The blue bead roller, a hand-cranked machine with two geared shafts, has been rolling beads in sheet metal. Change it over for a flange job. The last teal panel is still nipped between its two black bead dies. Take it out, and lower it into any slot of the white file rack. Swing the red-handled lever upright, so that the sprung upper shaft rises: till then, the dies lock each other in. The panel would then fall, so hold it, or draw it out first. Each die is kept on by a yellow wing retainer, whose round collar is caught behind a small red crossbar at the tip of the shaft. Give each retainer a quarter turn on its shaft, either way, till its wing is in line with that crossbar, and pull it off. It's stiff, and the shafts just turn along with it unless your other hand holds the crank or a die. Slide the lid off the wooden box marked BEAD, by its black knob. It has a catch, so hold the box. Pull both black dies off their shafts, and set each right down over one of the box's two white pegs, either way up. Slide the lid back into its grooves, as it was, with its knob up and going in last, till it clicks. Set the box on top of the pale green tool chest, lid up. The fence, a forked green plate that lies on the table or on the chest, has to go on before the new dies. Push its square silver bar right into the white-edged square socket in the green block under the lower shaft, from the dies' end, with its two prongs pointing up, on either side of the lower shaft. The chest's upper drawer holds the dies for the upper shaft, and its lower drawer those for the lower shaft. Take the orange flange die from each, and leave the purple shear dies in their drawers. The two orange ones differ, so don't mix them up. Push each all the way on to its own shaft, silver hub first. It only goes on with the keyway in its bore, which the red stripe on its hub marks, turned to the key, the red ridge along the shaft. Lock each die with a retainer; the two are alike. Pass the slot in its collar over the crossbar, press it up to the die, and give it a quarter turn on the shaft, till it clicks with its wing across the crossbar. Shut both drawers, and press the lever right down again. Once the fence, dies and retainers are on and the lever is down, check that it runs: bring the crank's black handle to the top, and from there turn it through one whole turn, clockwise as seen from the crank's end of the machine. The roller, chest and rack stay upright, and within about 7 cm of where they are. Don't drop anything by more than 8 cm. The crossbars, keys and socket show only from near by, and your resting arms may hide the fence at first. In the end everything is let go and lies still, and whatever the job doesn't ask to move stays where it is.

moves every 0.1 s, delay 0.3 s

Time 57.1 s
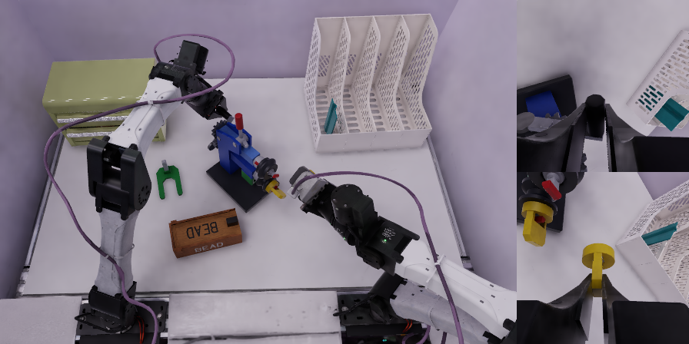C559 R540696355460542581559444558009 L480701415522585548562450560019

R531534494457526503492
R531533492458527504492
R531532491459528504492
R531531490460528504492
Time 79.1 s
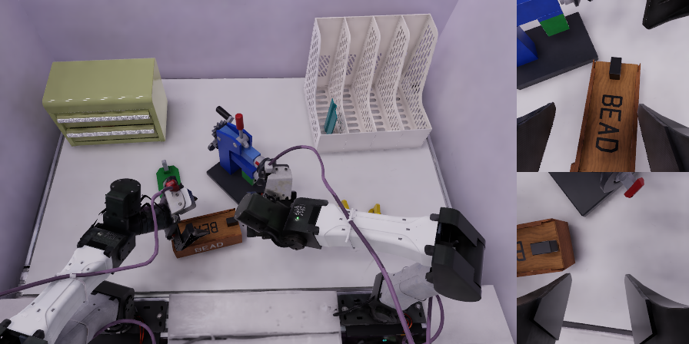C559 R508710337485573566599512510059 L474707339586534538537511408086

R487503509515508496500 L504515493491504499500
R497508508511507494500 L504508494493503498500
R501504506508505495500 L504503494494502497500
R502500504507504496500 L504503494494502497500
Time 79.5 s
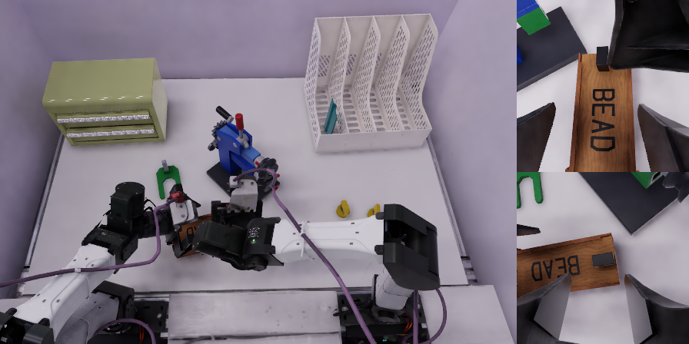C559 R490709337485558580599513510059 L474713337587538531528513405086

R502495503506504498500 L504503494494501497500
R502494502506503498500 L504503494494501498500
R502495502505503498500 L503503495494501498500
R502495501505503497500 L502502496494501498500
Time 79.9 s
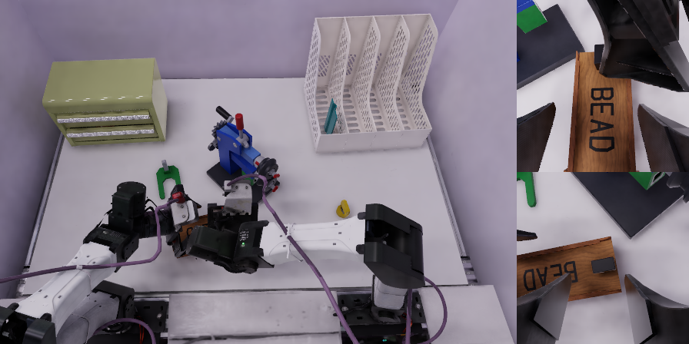C559 R490712338489556582599509508059 L475713336588538530527513405086

R503496501505503497500 L501501498495500499500
R505498501503502497500
R507501501502501497500
R506501501
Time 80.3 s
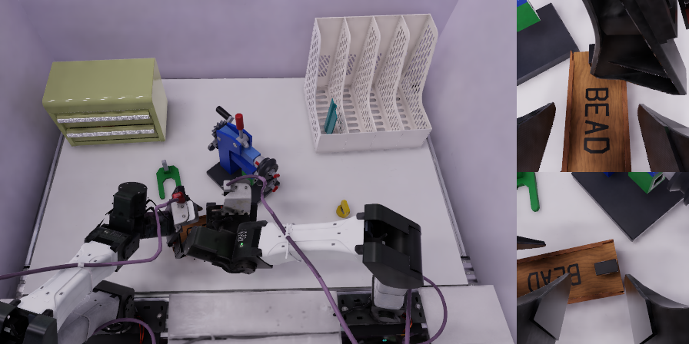C559 R489711339489554584599510506059 L475714335589538527526509404086

R504501500
R504502500 L500498501
R503502499 L500498501
R502502499 L500498501
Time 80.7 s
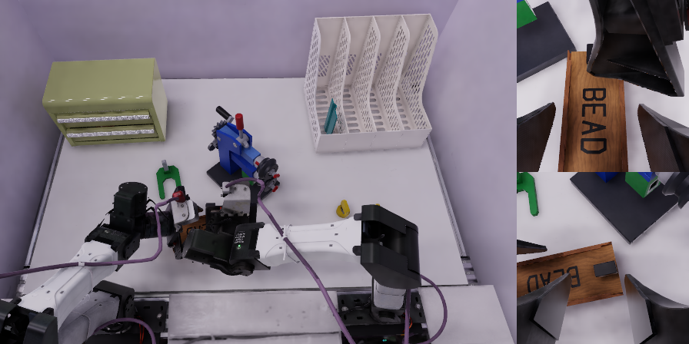C559 R489710339491551585600508505059 L475714335589538527526506404086

R502501500 L500497502
R501500500 L500497502
L500497502
L500499501
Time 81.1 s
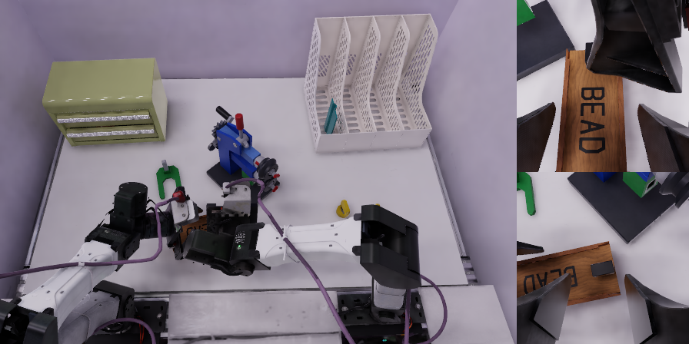C559 R490711339492551585600507505059 L475715335589538526526505404086

R499498500 L500500501
R499498500
R499498500
R499498500
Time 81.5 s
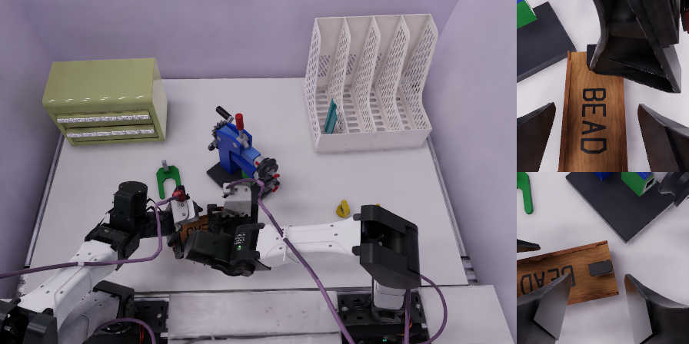C559 R491711339492551585600507505059 L475714335589538526526506404086

R499498500
R498498499
R498498499
R498498500
R498499500
hold
R498500499
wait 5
L498501502
L496503505499500500500
L496503505
L497502505
L500498503
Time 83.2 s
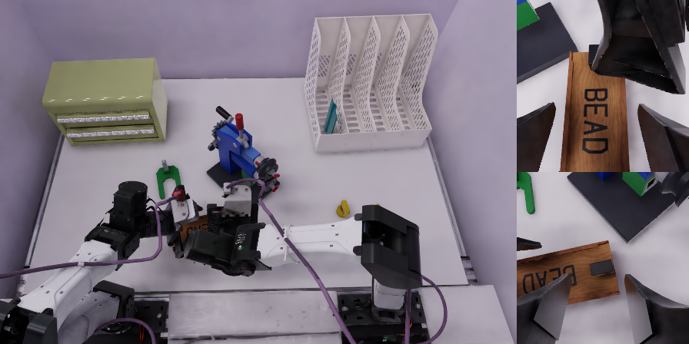C559 R490711339491552585600507505059 L475714335588538527527507404086

L501495502
L502495501
L502496501
L502496500
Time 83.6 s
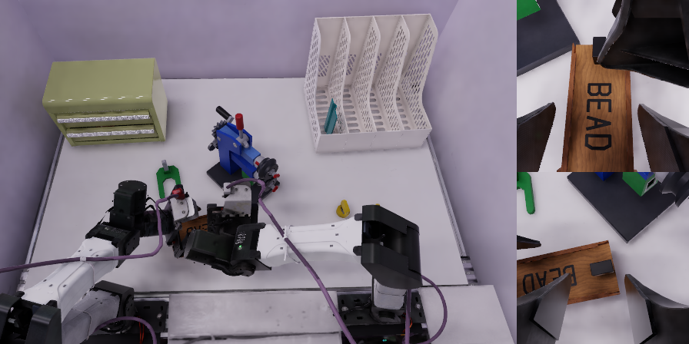C559 R490711339491552585600507505059 L474716336587540528528505404086

L501496500
L501497500
hold
hold
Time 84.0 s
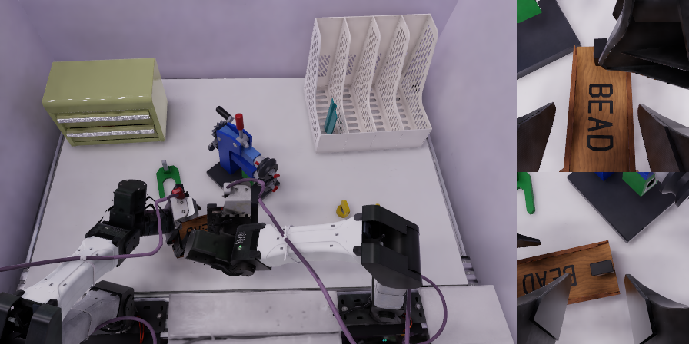C559 R490711339491552585600507505059 L474715337588539528528506404086

hold
L500507498496500501500
L499513497493500502500
L499520497491500503500
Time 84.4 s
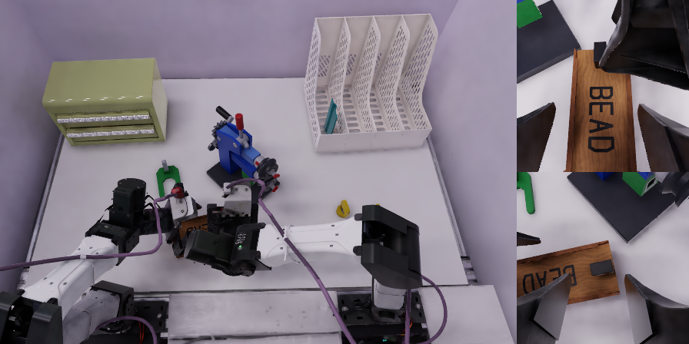C559 R490711339491552585600507505059 L474715337589538527526506404086

L499523497492500503500
L499522498496499502500
L500521499
L500517499501499500500
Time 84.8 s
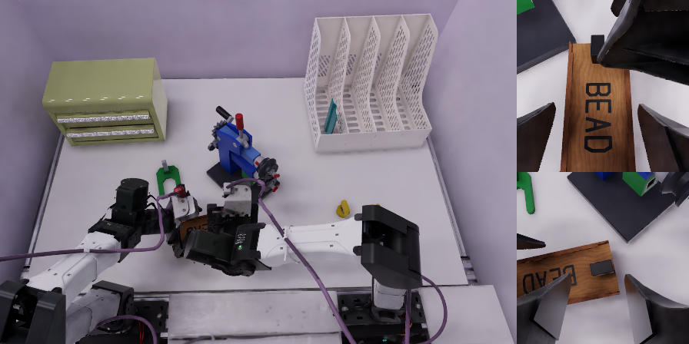C559 R490711339491552585600507505059 L474718336588541524526500403086

L499517496
L499512496
L499509495
L498509494
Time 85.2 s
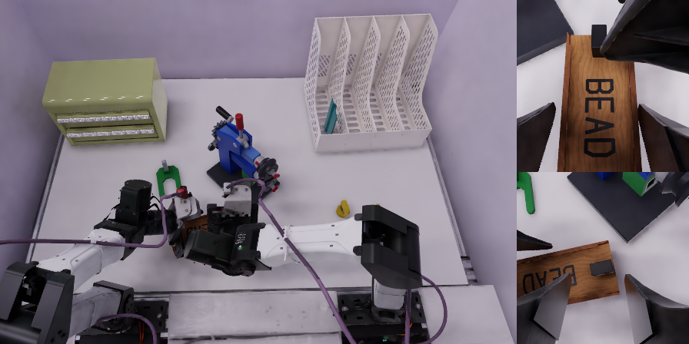C559 R490711339491552585600507505059 L474722337588541523526499403086

L498509493
L498509493
L498509494
L499506496
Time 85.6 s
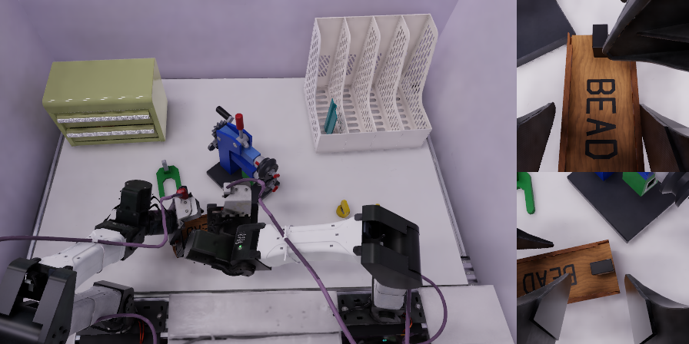C559 R490711339491552585600507505059 L475723338588541524526501403086

L499503498
hold
hold
L499501500500499501463
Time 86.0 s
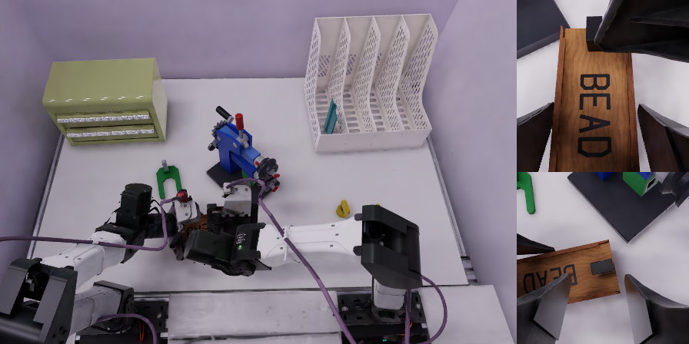C559 R490711339491552585600507505059 L474724336588541523526500403086

L499501500500499501463
L499501500500500500473
L499501500500500500476
L499501500500500500476
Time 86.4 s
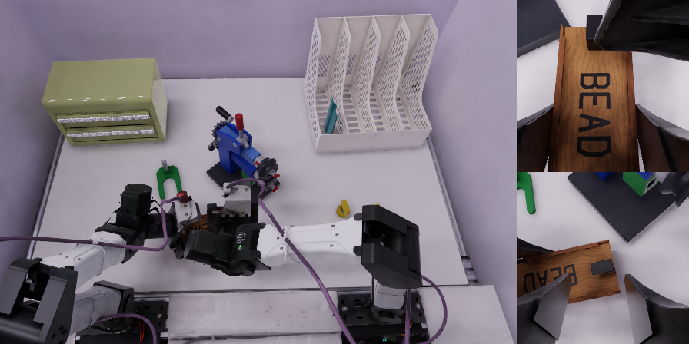C559 R490711339491552585600507505059 L474725336588541524526499404076

L500501499500500500476
L500501499
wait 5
L500501500500501501490
L500501500500504501490
L501501501500508501490
L501501501500512501490
L502500502500516501490
L501500501500516501490
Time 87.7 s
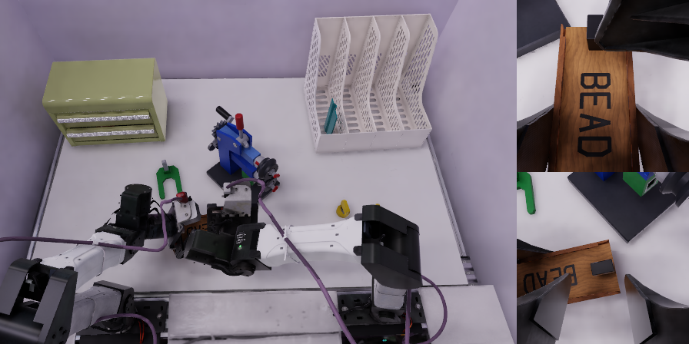C559 R490711339491552585600507505059 L474725336588541524526500403075

L501501498500516501490
L500501496500512500490
L499501494499508500490
L499501495500505500490
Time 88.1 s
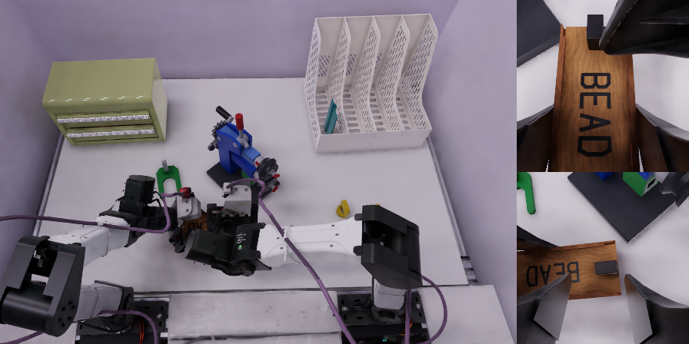C559 R490711339491552585600507506059 L475725338590542513514500401075

L498501496499503500490
L498501498
L498501498
L498501499
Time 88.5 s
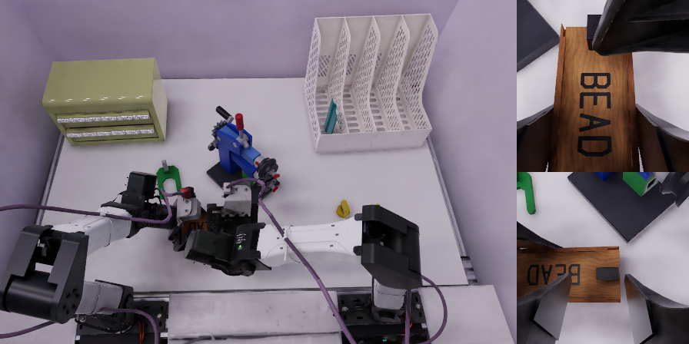C559 R490711339491552585600507506059 L475725338591541507507501400075

L498501499
R503503503500500499500 L498501499
R506505505500500497500 L498501499
R507506505
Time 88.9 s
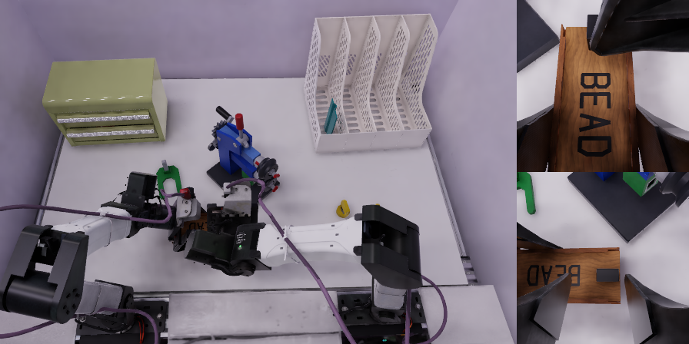C559 R490711339491552585600507506059 L475725337591541507507501400075

R507507505500499497500
R507507504
R507507503
R506505501
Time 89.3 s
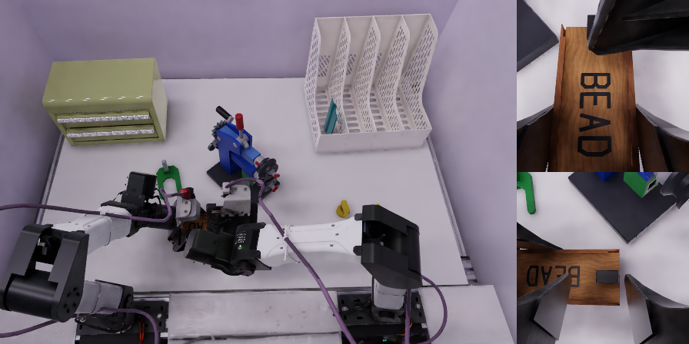C559 R490711339491551585600507506059 L475725337591541506506501400075

R506505501
R506505501
R506505501
R505503501
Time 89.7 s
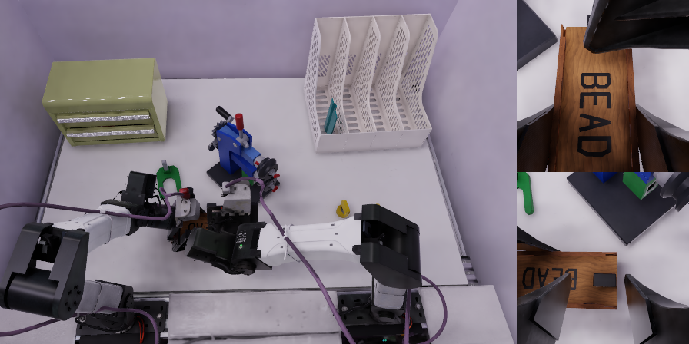C559 R490711340491551585600506507059 L475725337591541505505500400075

R502500500
R500498500
R500498500
hold
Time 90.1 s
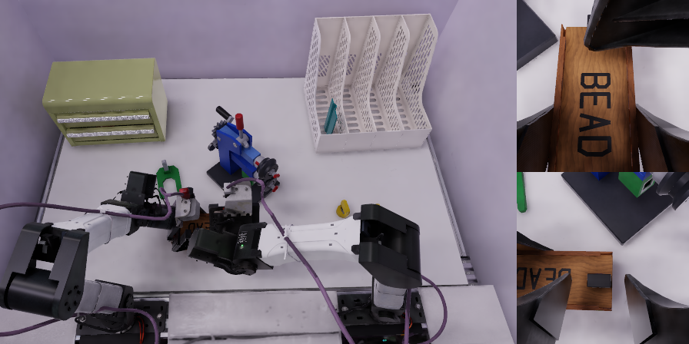C559 R492713340492552585600504507059 L475725337591541505505500400075

hold
hold
R501507500499500498500
R501513500499500496500
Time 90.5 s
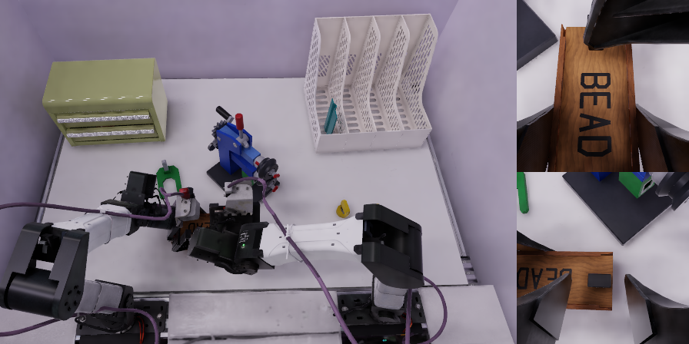C559 R492712340492552585600505507059 L475725337591541505505500400075

R501520500499500495500
R501526499499500494500
R501528499499500495500
R501527499499500496500
R500520500499500497500
R498514500
R498512500
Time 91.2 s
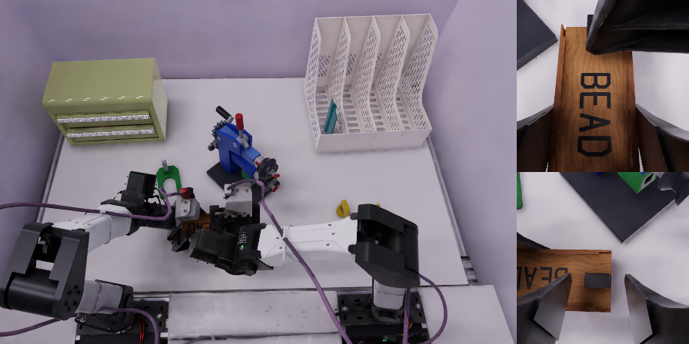C559 R492716340493553585600503507059 L475725337591541505505500400075

R499512500500500497500
R500513500500500497500
R500513500500500497500
R501511500500500496500
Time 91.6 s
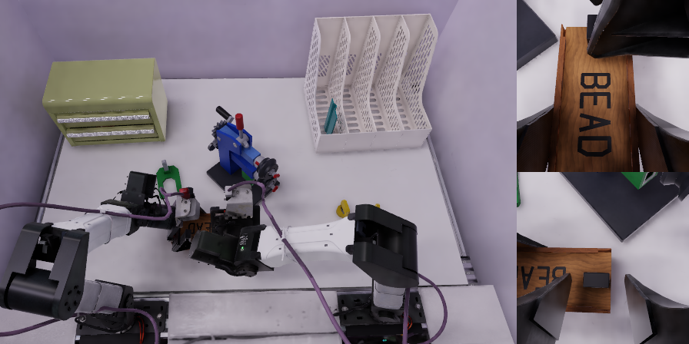C559 R492717340492553585600504507059 L475725337591541505505500400075

R501507500
hold
hold
hold
